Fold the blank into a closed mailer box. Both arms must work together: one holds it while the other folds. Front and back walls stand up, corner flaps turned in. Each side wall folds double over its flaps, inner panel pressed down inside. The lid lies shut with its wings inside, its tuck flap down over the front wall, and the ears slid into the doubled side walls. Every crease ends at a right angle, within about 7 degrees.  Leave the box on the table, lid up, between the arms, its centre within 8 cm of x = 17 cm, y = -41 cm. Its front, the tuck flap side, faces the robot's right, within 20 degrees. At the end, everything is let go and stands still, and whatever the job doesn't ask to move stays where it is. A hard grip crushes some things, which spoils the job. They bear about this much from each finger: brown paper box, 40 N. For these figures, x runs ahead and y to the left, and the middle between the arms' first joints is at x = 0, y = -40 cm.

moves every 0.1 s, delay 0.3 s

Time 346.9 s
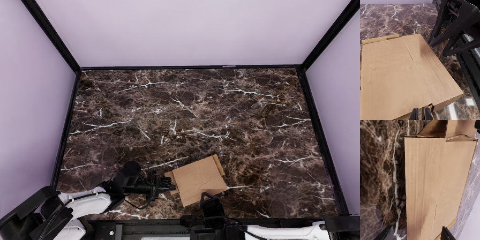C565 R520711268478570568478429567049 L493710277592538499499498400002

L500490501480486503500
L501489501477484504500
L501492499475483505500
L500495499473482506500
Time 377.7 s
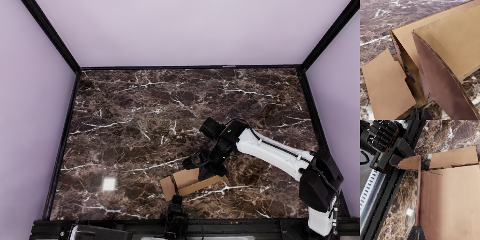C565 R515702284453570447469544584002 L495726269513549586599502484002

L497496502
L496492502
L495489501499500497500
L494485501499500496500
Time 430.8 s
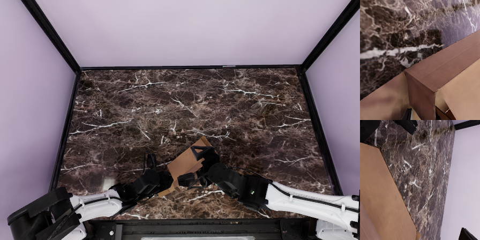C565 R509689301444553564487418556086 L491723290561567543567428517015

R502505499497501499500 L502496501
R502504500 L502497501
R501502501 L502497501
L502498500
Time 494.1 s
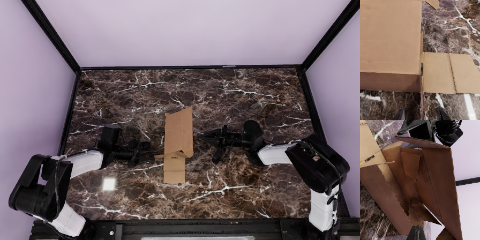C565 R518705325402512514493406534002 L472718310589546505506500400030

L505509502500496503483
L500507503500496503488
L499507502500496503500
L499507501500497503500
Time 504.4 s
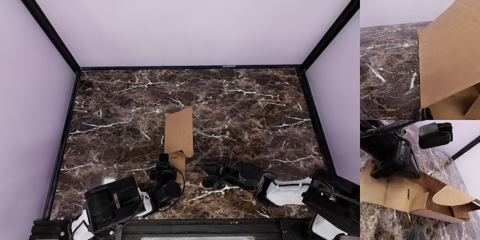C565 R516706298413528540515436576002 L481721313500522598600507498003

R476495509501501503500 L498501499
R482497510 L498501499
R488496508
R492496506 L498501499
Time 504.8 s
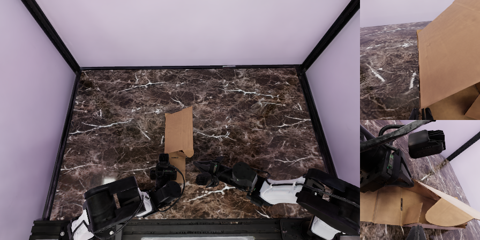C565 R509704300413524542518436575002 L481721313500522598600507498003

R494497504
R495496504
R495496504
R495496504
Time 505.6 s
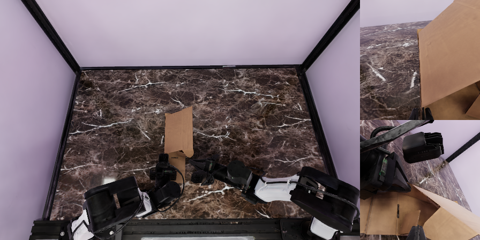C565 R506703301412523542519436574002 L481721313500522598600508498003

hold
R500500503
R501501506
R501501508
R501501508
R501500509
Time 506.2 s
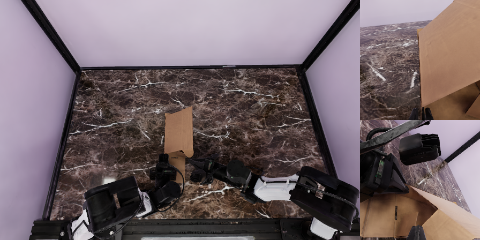C565 R506703302412523543520436574002 L481721313500522598600508498003

R501500508
R500500506
R500501505500497500500
R500502503500497499500
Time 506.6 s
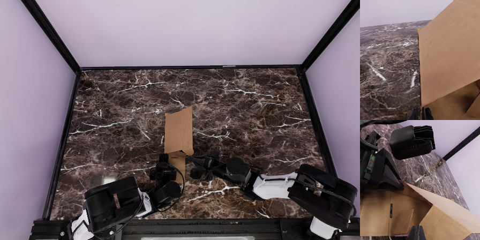C565 R506703306414522545522436574002 L481722313500522598600508498003

R499502503500497499500
R499502502500496499500
R499501502501496499500
R500502500501496499500
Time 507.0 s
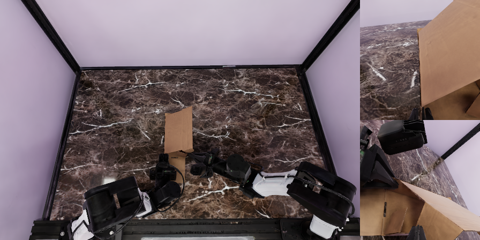C565 R507704308414522545522436574002 L481722313500522598600508498003

R499502498501497499500
R499501490501496499500
R499501484501497499500
R500500485501497499500
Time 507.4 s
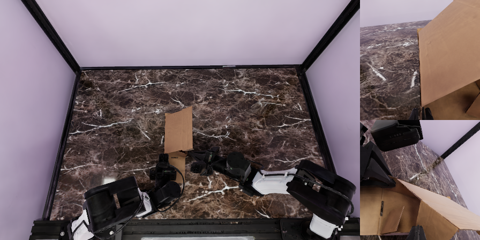C565 R507704309414522545522437574002 L481722313500522598600508498003

R501500487501497499500
R502500490
R504499493
R503499493
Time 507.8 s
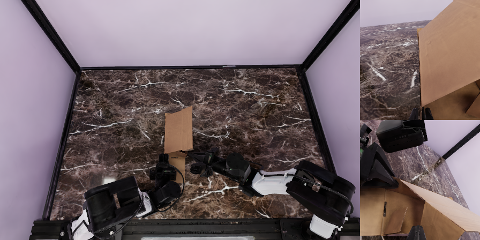C565 R506704308413523544521437575002 L481722313500522598600508498003

R503499493
R502497494
R501494496
R499491498503499502500
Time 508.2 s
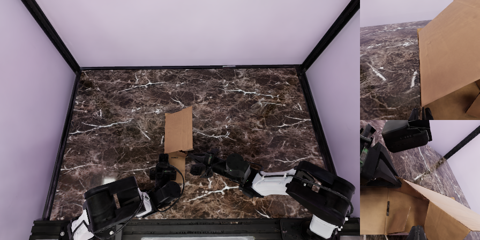C565 R507706307413524544520437575002 L481722313500522598600508498003

R499491499503499502500
R498493499
R499496499
R499498499
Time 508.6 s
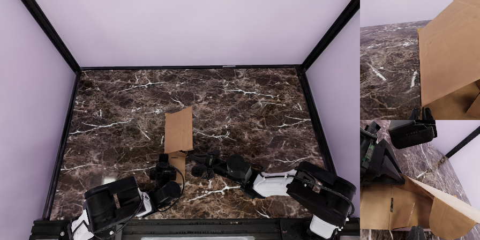C565 R507705306413524543520437575002 L481722313500522598600508498003

hold
hold
hold
hold
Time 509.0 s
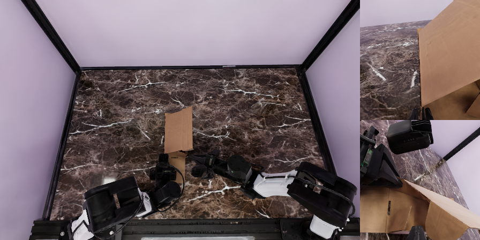C565 R507704306413523543520436574002 L481722313500522598600508498003

R510500497
R520499494
R528498492
R530495494
R522495504503498500500
R514497512505494499500
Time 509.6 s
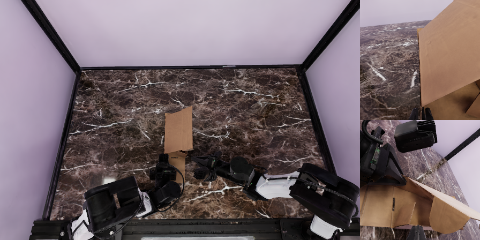C565 R511705303412524542518436575002 L481722313500522598600508498003

R507499517507491498500
R505501517508489497500
R502502516509488497500
R500504516509487496500
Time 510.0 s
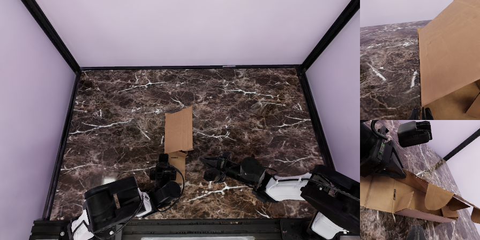C565 R518703304411522541517433573002 L481722313500522598600508498003

R501510515508487494500
R502515515507486493500
R503518515506486492500
R503520515505486492500
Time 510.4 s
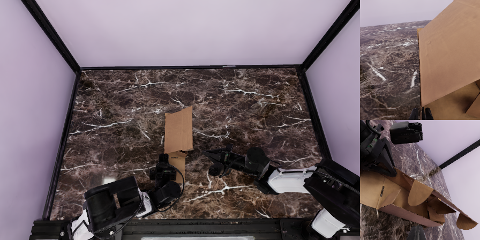C565 R519699310408517534510425565002 L481722313500522598600508498003

R502520515504487494500
R500520515504487496500
R499521515504487498500
R499520516504487499500
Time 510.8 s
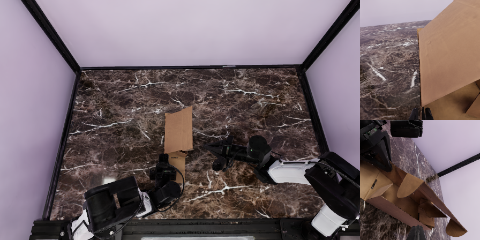C565 R520698315405516526502418557002 L481722313500522598600508498003

R499518517505487500500
R500515517506487501500
R500513517506487502500
R500513517506487502500
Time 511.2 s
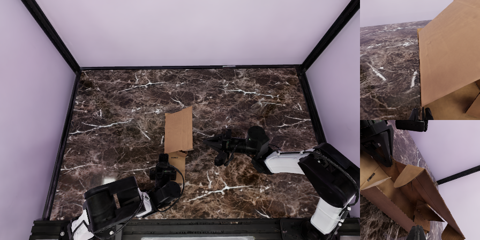C565 R520700320402514516496414551002 L481722313500522598600508498003

R501513518506487502500
R501513518506487502500
R502514518506487502500
R502516517505487502500
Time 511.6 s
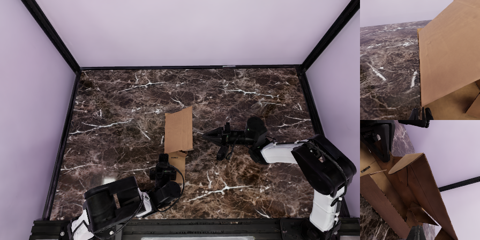C565 R519700326401509507495409541002 L481722313500522598600508498003

R498518511502490501500
R495518505499494499500
R488518501496497498500
R482517501496499498500
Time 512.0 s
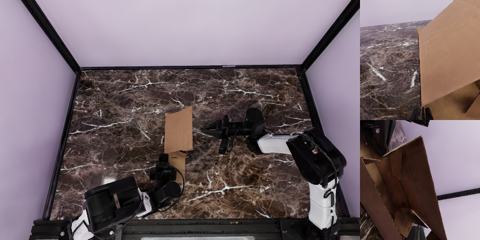C565 R519699332400504496495405530002 L481722313500522598600508498003

R475517501495499498500
R473520501494500497500
R474521504493502496500
R475521507493503496500
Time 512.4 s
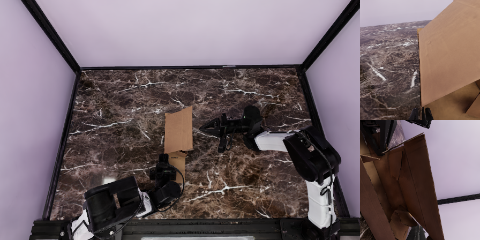C565 R515699331400503492495404527002 L481722313500522598600508498003

R475522509492504496500
R474524509491504495500
R479526508490504494500
R484526508489504494500
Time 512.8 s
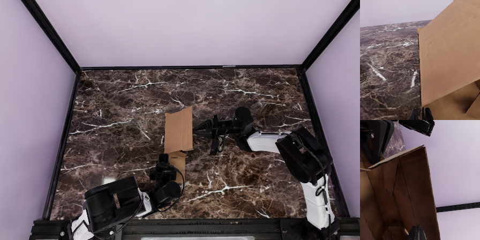C565 R507698329401501490496403524002 L481722313500522598600508498003

R488525509489505494500
R489525509490505494500
R492525509490504494500
R494524508490504495500
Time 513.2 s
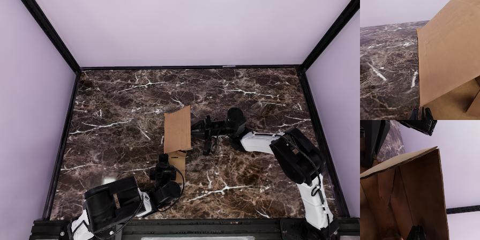C565 R502699329401502490496403524002 L481722313500522598600508498003

R496524508490503495500
R497524508490503495500
R497523508490503495500
R498523508491503495500
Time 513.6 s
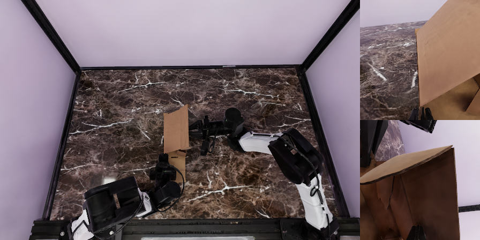C565 R500699329400502491496403525002 L481721313500522598600508498003

R498521507491503495500
R500515504493502496500
R500506503496501498500
hold
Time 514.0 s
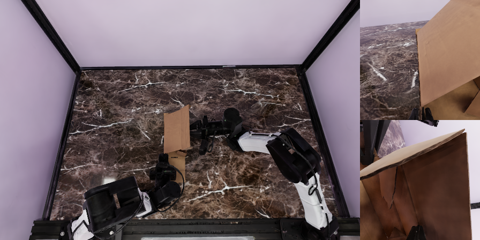C565 R500703330400504492494405530002 L481721313500522598600508498003

R500497501
hold
hold
hold
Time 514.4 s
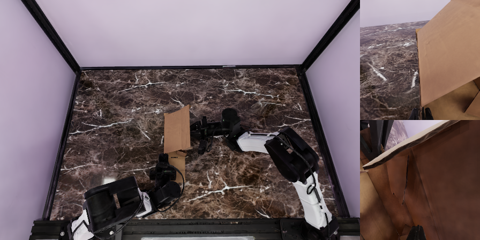C565 R499705331400506493492406534002 L481721313500522598600508498003

R497501499501499502500
R494502499501499503500
R490503499501498505500
R488502498501498506500
R488496497502498505500
R490490497502499504500
R492486498503500503500
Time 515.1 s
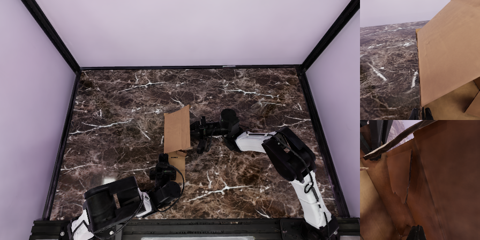C565 R498708332400504493493407535002 L481721313500522598600508498003

R494485499503501502500
R494485500502503501500
R493483501501503500500
R493481501497504499500
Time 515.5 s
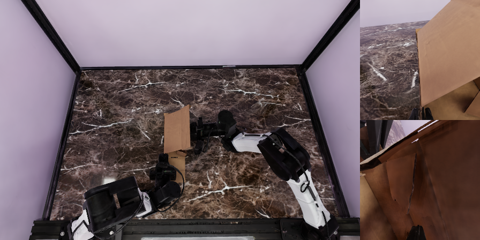C565 R495708331400503491494407536002 L481721313500522598600508498003

R493478501494504499500
R492474501492505499500
R492470502491505499500
R492470501490505500500
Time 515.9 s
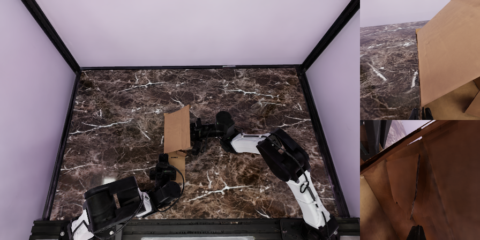C565 R494709331400506494492409540002 L481722313500522598600508498003

R492472501489505500500
R492473501489505500500
R492472501489506500500
R491470502490506499500
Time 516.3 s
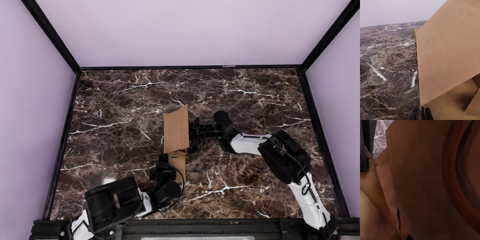C565 R492707331400508497492414550002 L481722313500522598600508498003

R491468502490506499500
R491468502490506499500
R490468503490506499500
R490469503490507499500
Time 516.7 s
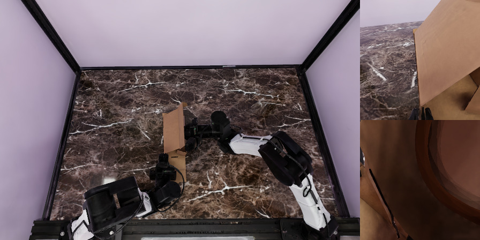C565 R490707331401513501491422562002 L481722313500522598600508498003

R490469503491507499500
R490469502492507500500
R490468502493506500500
R492469502497505501500
